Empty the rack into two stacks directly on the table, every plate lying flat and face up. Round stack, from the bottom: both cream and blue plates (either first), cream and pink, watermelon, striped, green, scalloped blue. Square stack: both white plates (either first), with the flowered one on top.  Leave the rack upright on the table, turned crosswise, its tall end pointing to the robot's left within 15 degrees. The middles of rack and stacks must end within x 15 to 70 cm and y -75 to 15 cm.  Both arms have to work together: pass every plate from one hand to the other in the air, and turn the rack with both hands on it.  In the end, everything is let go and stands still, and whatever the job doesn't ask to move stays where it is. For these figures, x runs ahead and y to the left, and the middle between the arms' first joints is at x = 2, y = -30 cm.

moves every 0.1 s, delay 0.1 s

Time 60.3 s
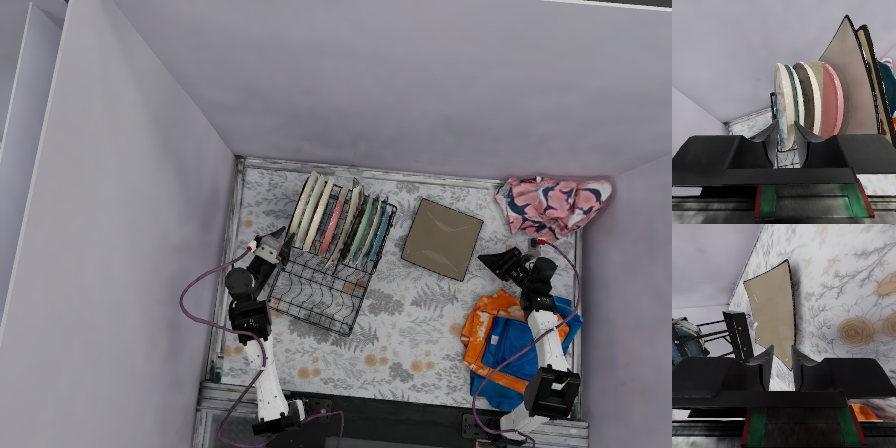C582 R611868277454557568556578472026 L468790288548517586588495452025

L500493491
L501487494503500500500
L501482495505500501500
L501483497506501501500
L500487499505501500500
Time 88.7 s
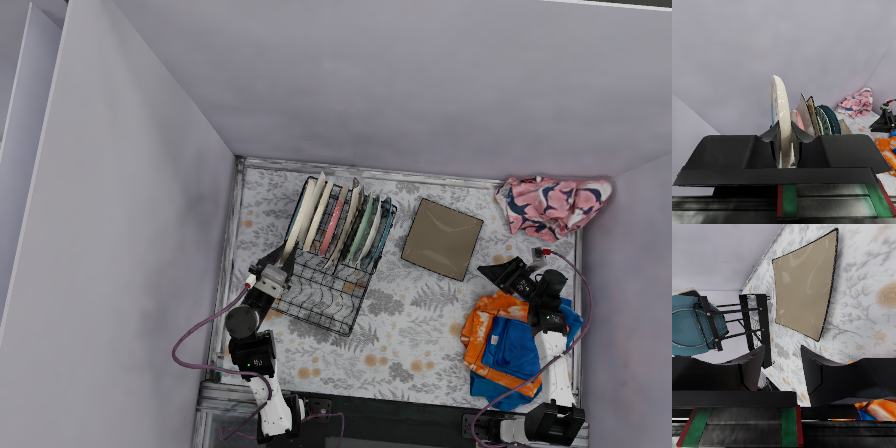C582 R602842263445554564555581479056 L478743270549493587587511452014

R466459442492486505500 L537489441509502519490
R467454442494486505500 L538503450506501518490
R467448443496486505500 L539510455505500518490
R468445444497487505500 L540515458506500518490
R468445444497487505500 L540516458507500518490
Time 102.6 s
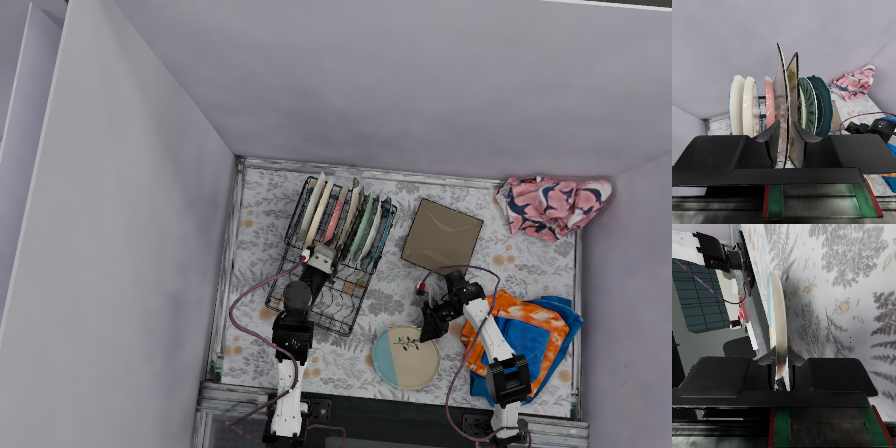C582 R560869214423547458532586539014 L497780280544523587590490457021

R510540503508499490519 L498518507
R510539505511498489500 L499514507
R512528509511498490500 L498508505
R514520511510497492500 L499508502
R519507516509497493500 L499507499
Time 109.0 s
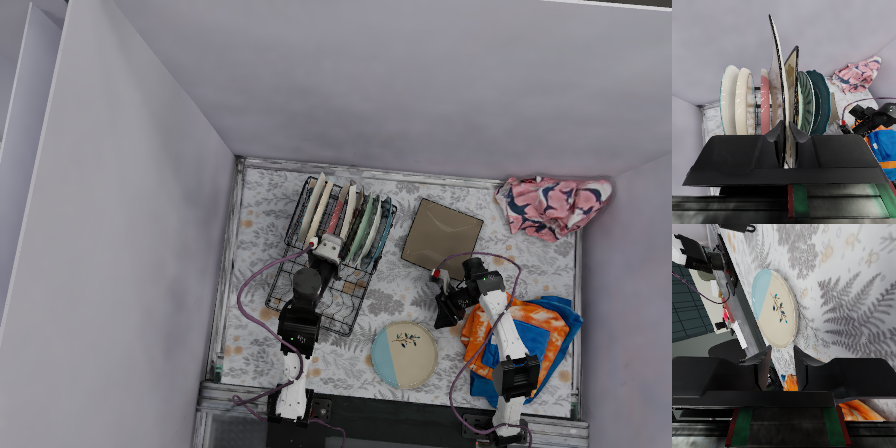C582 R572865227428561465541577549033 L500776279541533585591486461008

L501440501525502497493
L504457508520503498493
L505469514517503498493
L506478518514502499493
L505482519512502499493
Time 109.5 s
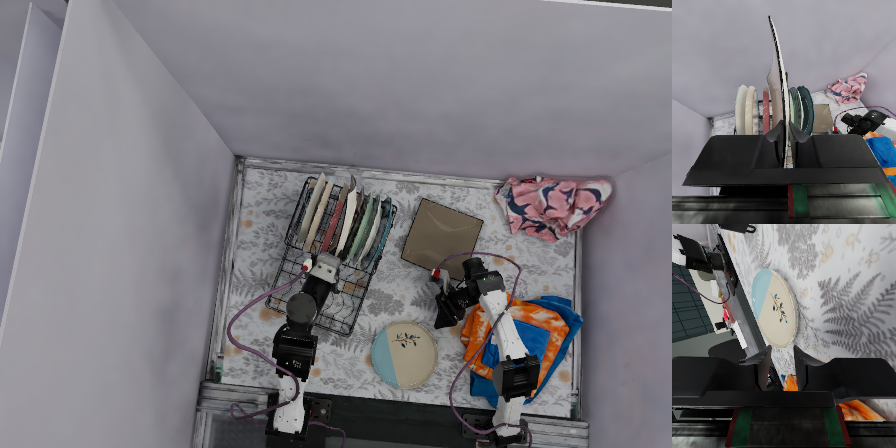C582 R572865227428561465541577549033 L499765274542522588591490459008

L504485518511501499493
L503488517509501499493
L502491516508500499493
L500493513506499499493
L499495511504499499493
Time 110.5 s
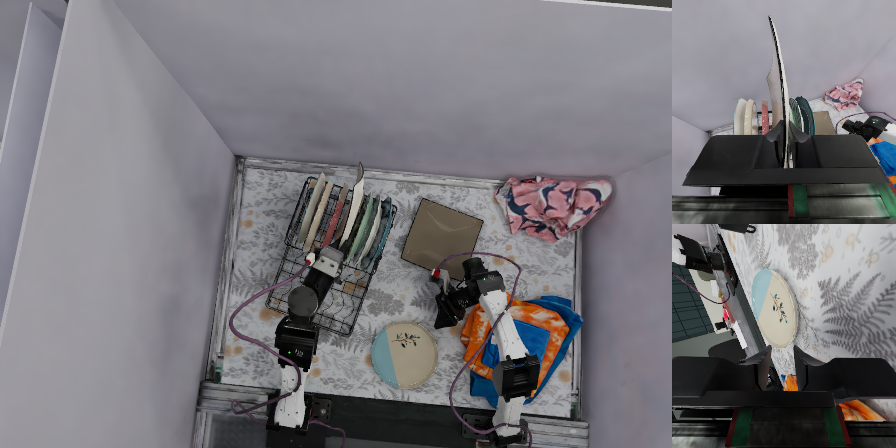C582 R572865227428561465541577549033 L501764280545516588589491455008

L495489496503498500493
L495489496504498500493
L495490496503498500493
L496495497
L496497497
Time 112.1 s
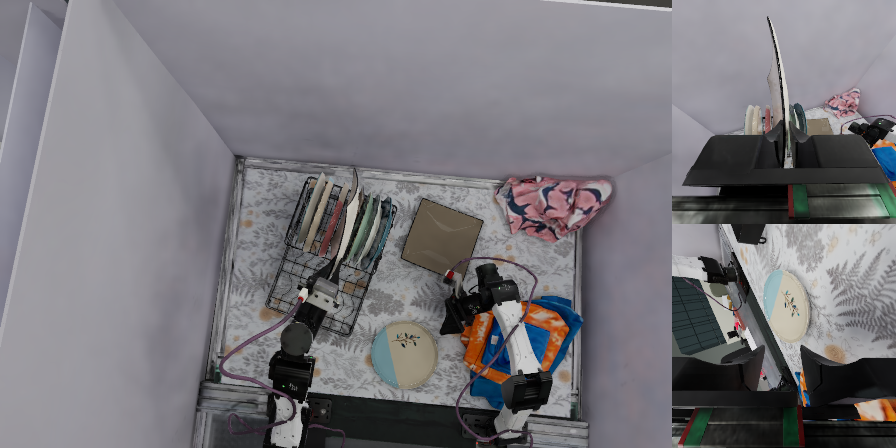C582 R576850224422559478549578538055 L498745263542502591591498458008

R513446506497528505500 L495483440506497512493
R513449505496527505500 L500498439502499515493
R514449506496528505500 L504508440500500518493
R514448505497528505500 L510523446496502521493
R514448504497528505500 L513534452493503524493
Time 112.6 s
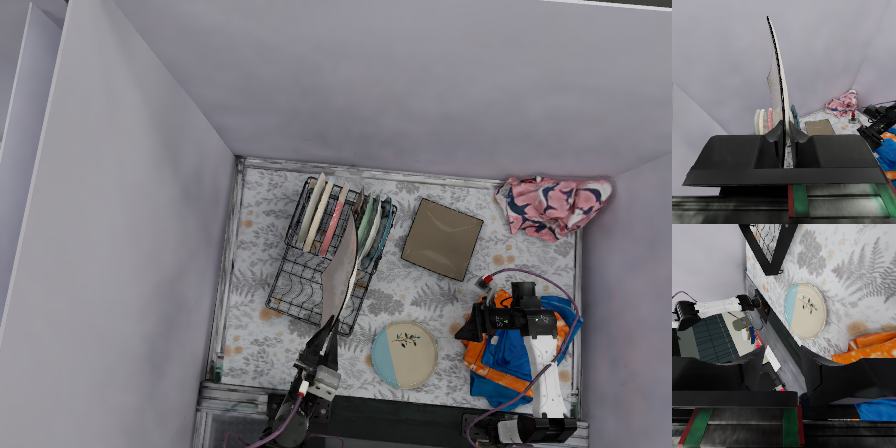C582 R582829222417556503556581517055 L498731230544491589589515457008

R514448505498528506500 L515545458491503528493
R515449505498528506500 L517551461490504531493
R515453506497527506500 L518556467491504533493
R515455507498526506500 L519559472493503535493
R513465509498521505500 L523564480497501537493
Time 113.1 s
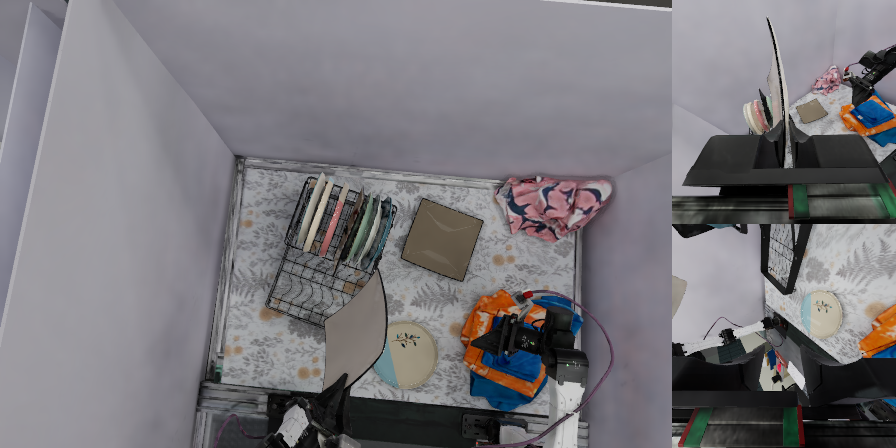C582 R588808218420552529554584496055 L505739204561503579574532441008

R511473512500517503500 L529569485501500538493
R509484515501511501500 L537575492506499538493
R507491517503507500500 L543574495511499535493
R507494518505505498500 L548572499516500530493
R507496517506504498500 L550569500520502525493
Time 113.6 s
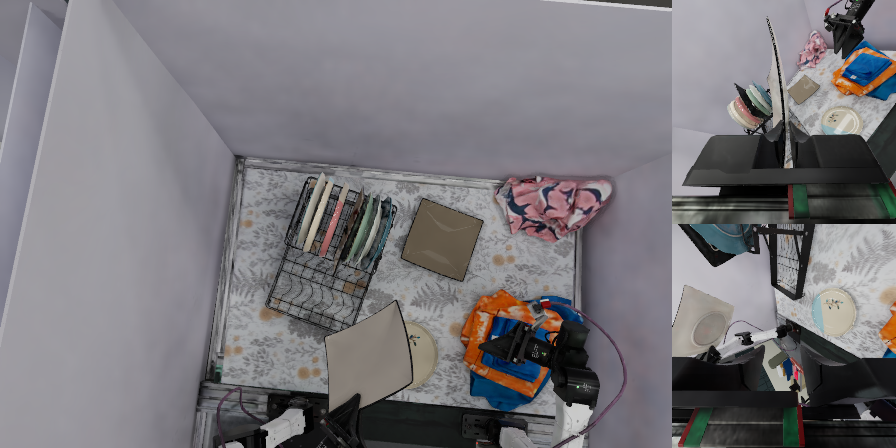C582 R589803217421551536548586484055 L513763193568520571552554434008

R507496517506503497500 L551568504522504520493
R507496516507503497500 L550568506523506517493
R506497515506502497500 L550567510524507515493
R505500512504502497500 L551567511524510513493
R503502509502501498500 L551568513525512512493
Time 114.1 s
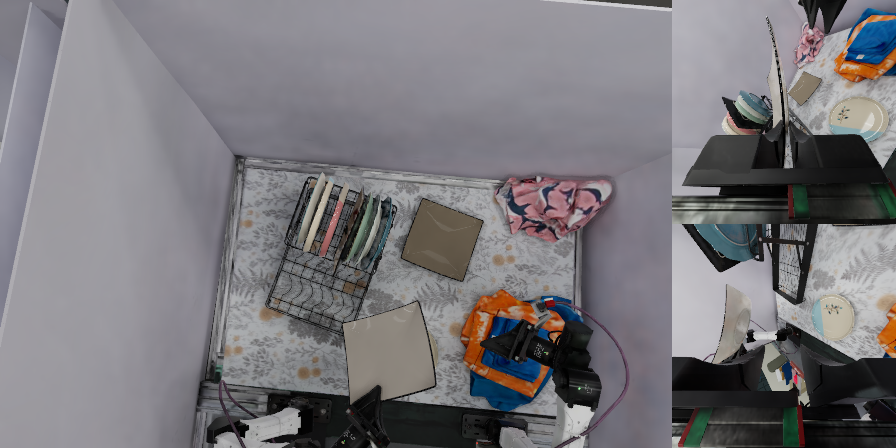C582 R590801220423549540549586488055 L527789194572513568540573444008

R502504506 L551569514525513511493
R501504504 L548566513525515510493
R500503501 L546561512524516508493
L538546508521515506493
L533534505518513505493
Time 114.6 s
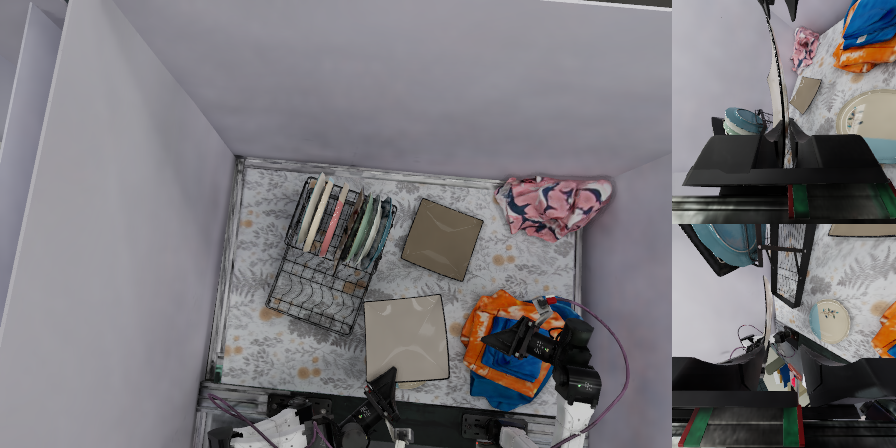C582 R590802222424550541550586488055 L538815201579504561528586458008

L525517501514510504493
L519508498510508503493
L514506499507505504493
L511511500506503505493
L510517501504502508493
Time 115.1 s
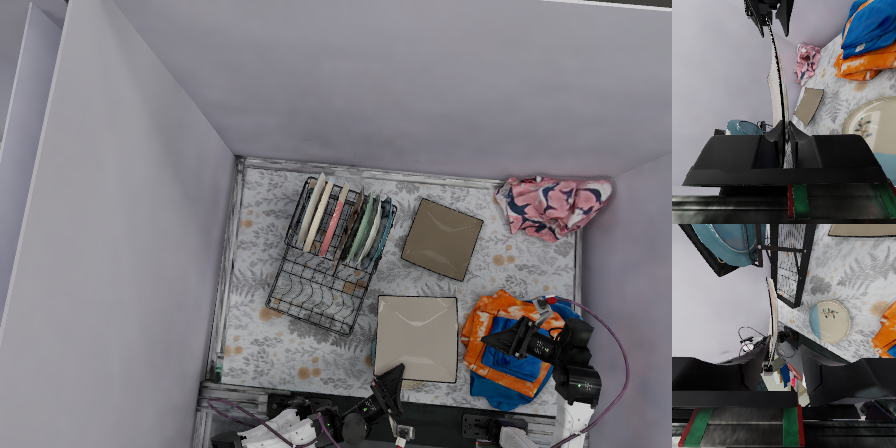C582 R590802222424550541550586488055 L542814200583495556530588463008

L510521502504502510493
L509522501502502510493
L506520501501502508493
L503511499501501505493
L501503500
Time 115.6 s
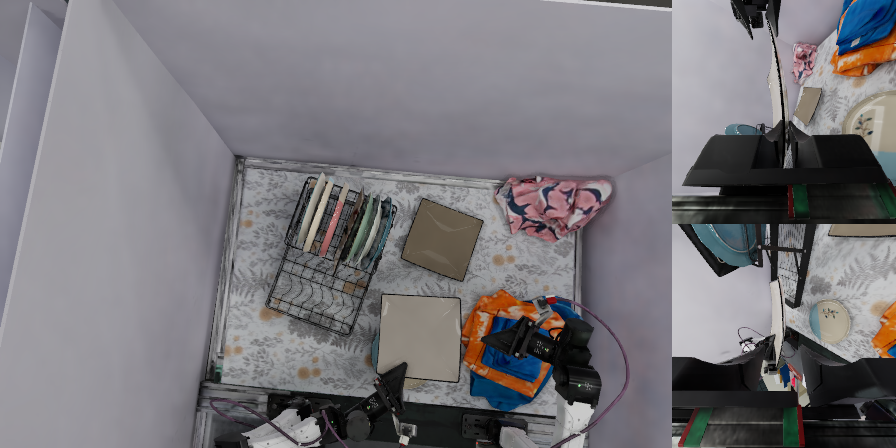C582 R590802222424550541550586488055 L544820201585500553522591465008

hold
hold
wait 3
R496504498
R493508498
R486517497
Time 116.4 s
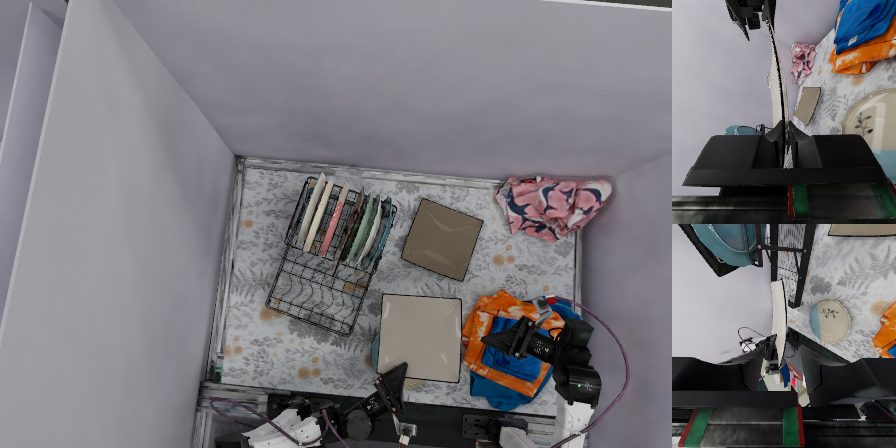C582 R590802221424551541550586487055 L544820201585500553521592466008

R481522498
R479523500
R481519504504501499500
R488512509505502498500
R492507510505502498500
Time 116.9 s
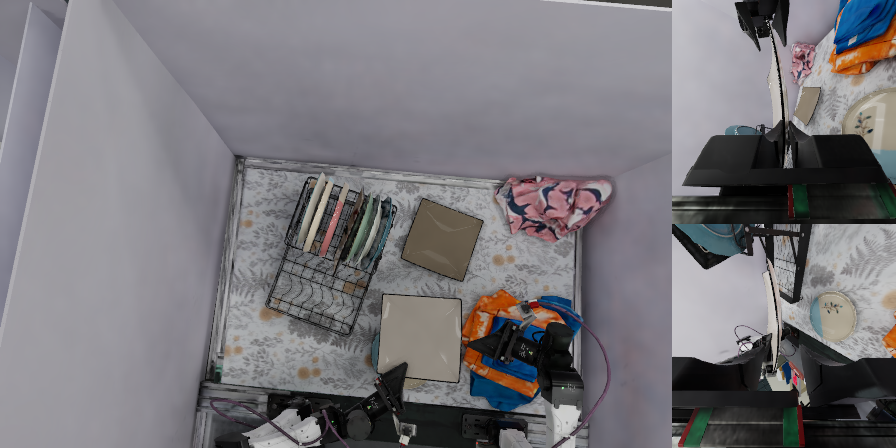C582 R583811218423551538549586485055 L544820201585500553521592466008

R493504511504502499500
R492505509503502499500 L500498500
R484508507503501499500 L500498500
R477511506503501499500 L500497500
R471513507503501499500 L499497500
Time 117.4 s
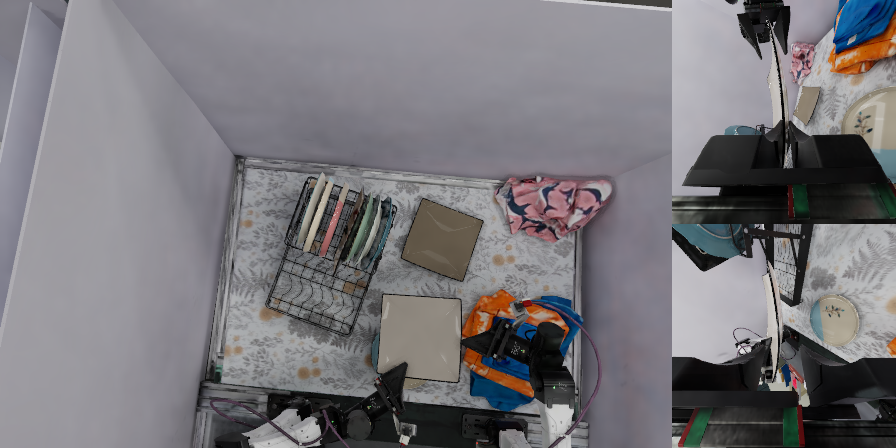C582 R578813218423551538550586486055 L544820201585501553520592466008

R469513509503502499500 L499497500
R474510512504503499500 L500497500
R480508513504504499500 L499498501
R489503513505505499500 L500498500
R495501511505504499500
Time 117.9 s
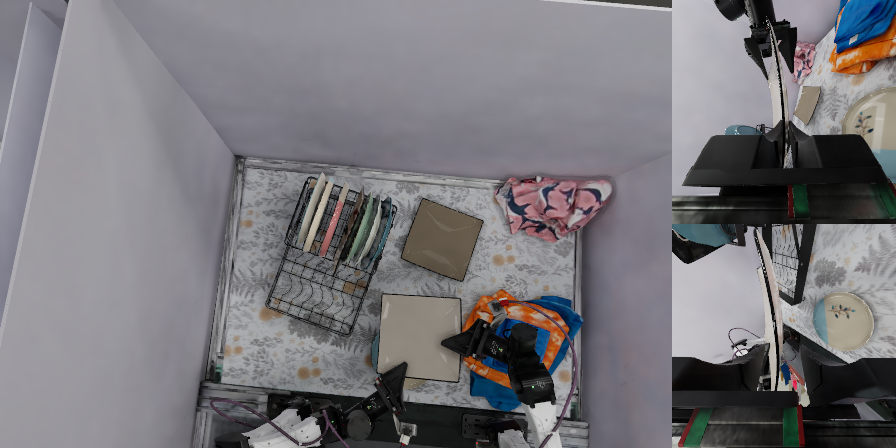C582 R568817219423552537550585486055 L544820201584501554521592466008

R498500509504503499460
R499499507504502500460
R499500506504502500460
R499500505504501499483
R500501504503501499488
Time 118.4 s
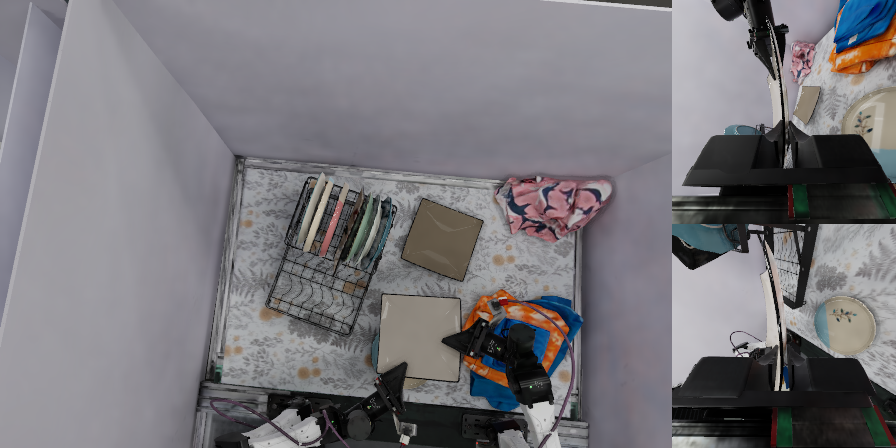C582 R568817220423551539549586485012 L544820201584501554521592466008

R500501504503501499488
R500501504503500499488
R500501503
R500501502
R500501502
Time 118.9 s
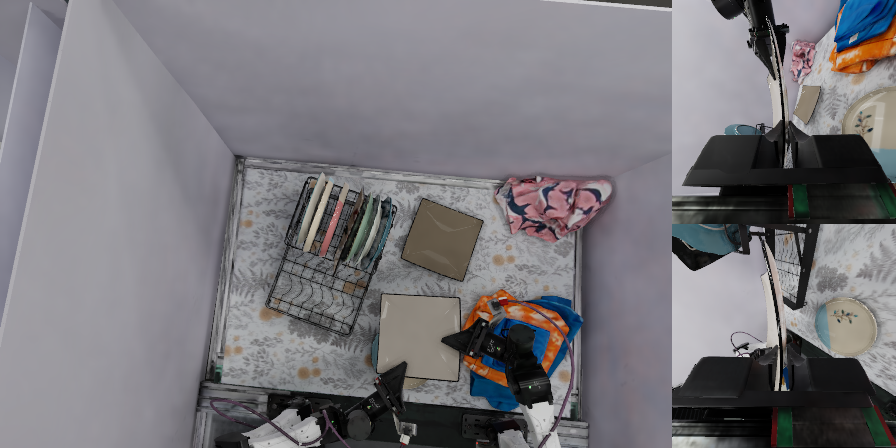C582 R568817220423550540549586486012 L544820201584501554521592466008

R500501502
hold
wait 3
L500499500500500499540
L500498500500500499540
L500499500500501499538
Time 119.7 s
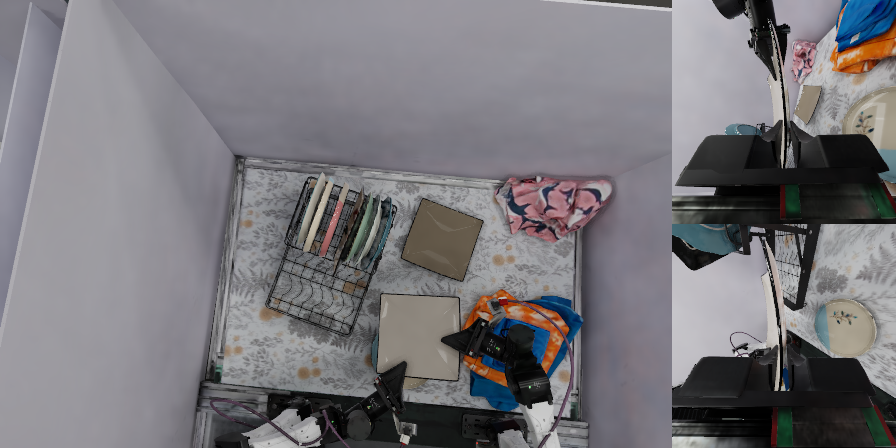C582 R568818221425551541551585487012 L544817201584497555524591467045

R500497500 L500509500498501503506
R500496500 L500510499498501504500
R500496500 L500511498498501504500
R500496500 L500511498498501504500
R499496500 L500511499498501504500
R499496500 L500510499498501504500
R499496500 L500510499498501504500
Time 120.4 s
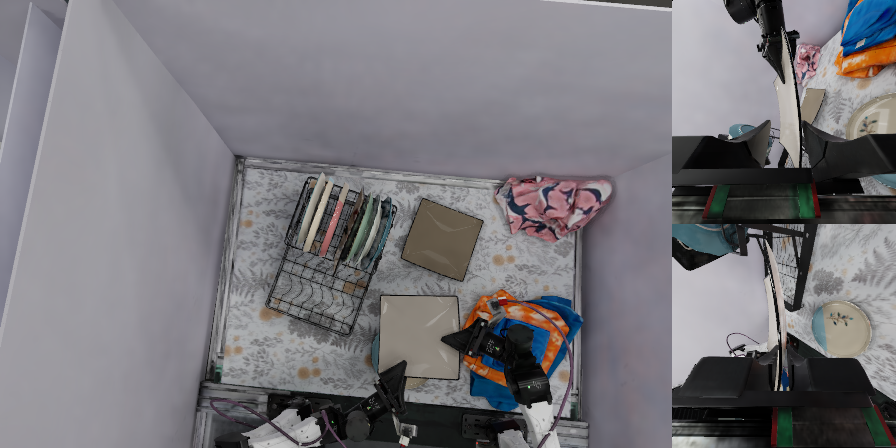C582 R568818221425552541551585488012 L544817201584497554525591467051

R499496500 L499510492498500504500
R499496499 L499509486499499503500
R503498505500501501490 L496506473498498502500
R508501512 L493505463497497502500
R518507529501504501490 L483498470493493500473
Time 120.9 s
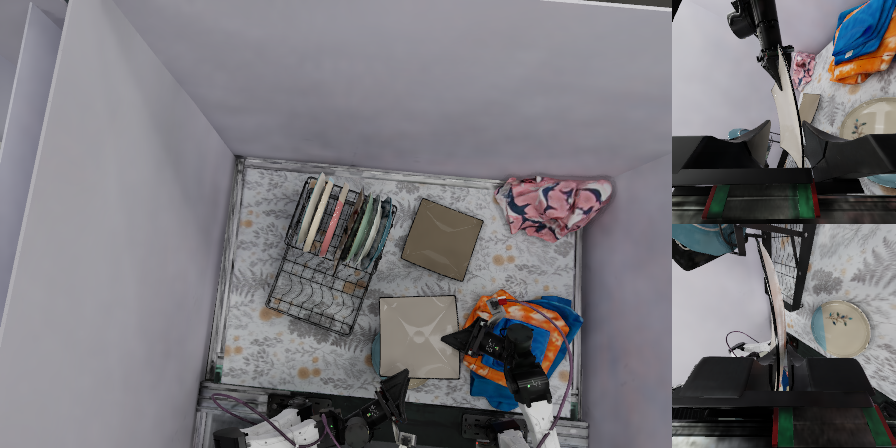C582 R568820221425553540553584488012 L545815191588495548525590465051

R528510544501506501490 L475496483489489500473
R531509556503507502490 L467499508483485501481
R529503564507506503490 L465503522480484503500
R524497567511505504490 L465508534478485504500
R521495568512504505490 L467513540477486504500
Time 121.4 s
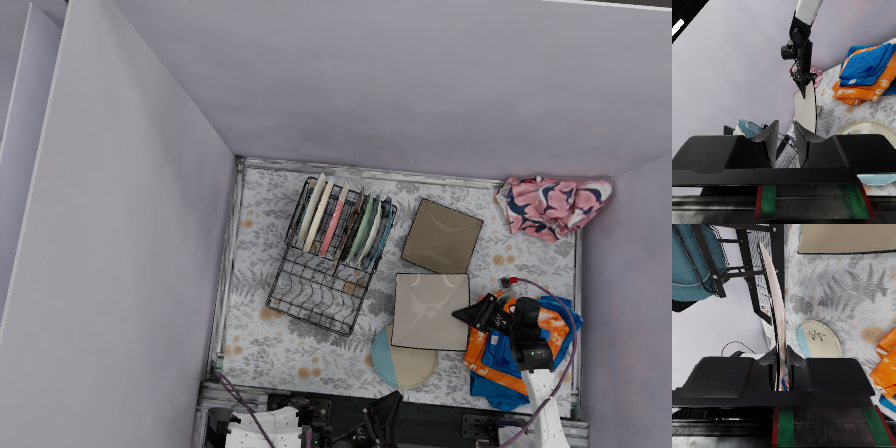C582 R582834241433559545555580477012 L534795189581484556547575454025

R519494569512505506490 L470521546476487505500
R518495571512505506490 L476525546475490506500
R518495572512506506490 L480527547474493505500
R517494573512506506490 L484530548472495505500
R517494570512507507490 L487535550469497503500
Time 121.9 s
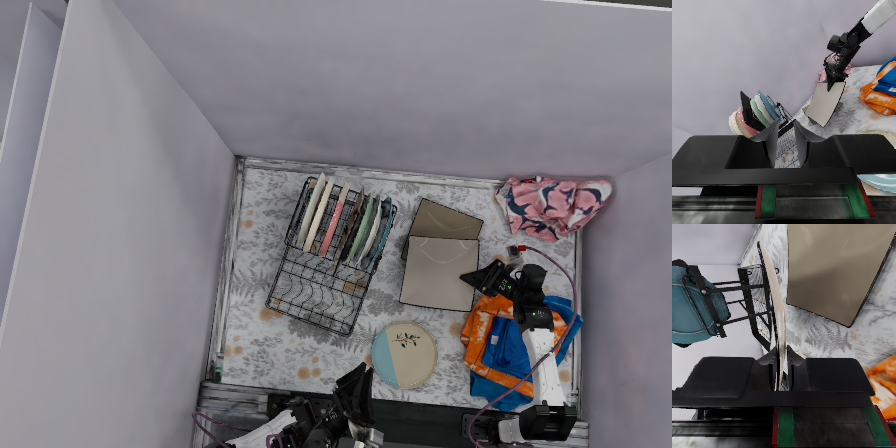C582 R590845267438557554555581477012 L513781209562483576570556456025

R516494568511507507490 L489538552467499502500
R513496554510506507490 L488540553465500499500
R509496543510505507490 L485540554465501496500
R503492526509503507490 L482539554465502493500
R499485516508501507490 L479539555465502491500
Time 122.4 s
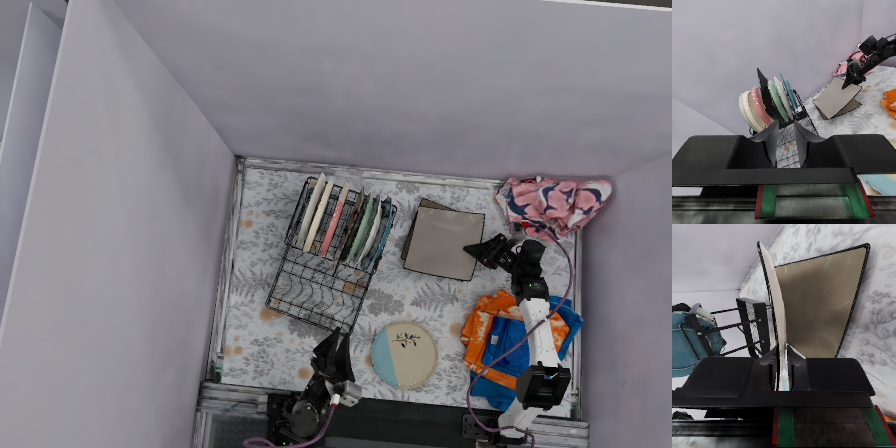C582 R596858285442555560553581476012 L499776231550495586580540456025

R497475511508500507490 L476539555466501489500
R496471508508500508490 L473539556466501488500
R496471506507500508490 L469541556467500486500
R496472505506500508490 L466539555468499485500
R496473503505500507490 L467540553470498484500
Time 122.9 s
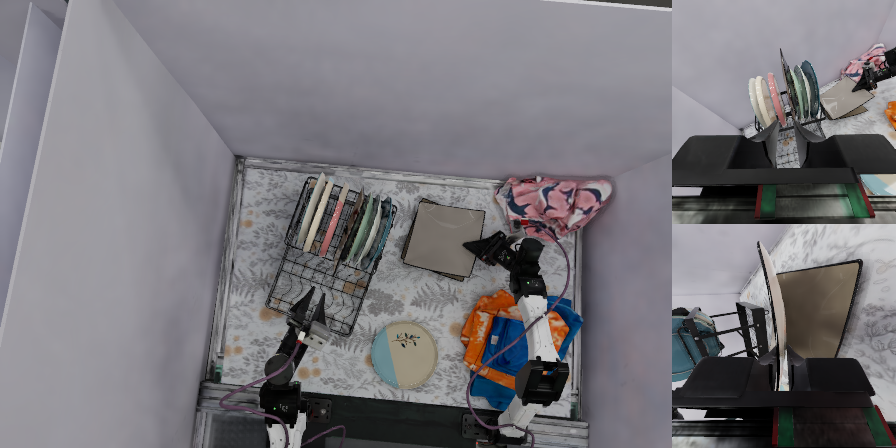C582 R597859287443553562553582479012 L484775255546507589587520454025

R496475502504500507490 L469542553470498484500
R496476501504499507490 L479547547472499486500
R496478500503499506490 L488549542474499488500
R496481498503498505490 L499550529477500490500
R497485497502498503490 L504547520480500492500
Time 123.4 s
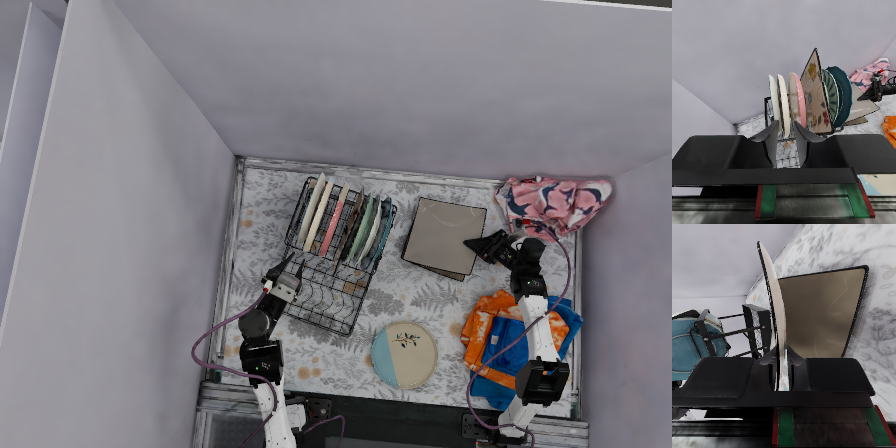C582 R596856289441549564549585480012 L475775273545513589589504455025

R497487497502498501490 L504544511482500494500
R498490498 L502541507483499495500
R500491498 L502541506484499496500
R500492499 L502543506483499496500
R500494499 L502544506483500496500
